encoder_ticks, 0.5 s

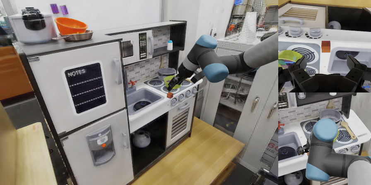R joints -212 -67 106 -154 -74 149, 669 -180 79, 50 1 -87, -5 100 -1, 85. Camera 225 445 464, 67 -57 -48, -67 -75 -5
-364,1282,3255,292,1207,3739,85

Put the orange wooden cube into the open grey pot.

-366,1288,3256,285,1208,3751,85
